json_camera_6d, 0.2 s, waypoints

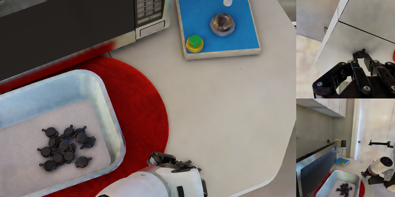R 88 146 987, 43 -8 90, -75 -59 31, 22. Camera 954, 0 -47 -88
{"arm": {"position": [0.088, 0.146, 0.987], "rotation": [-0.503, 0.806, 0.312, -0.749, -0.586, 0.307], "gripper": 0.022}}

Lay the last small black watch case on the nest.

{"arm": {"position": [0.087, 0.142, 0.978], "rotation": [-0.503, 0.813, 0.295, -0.751, -0.579, 0.316], "gripper": 0.014}}
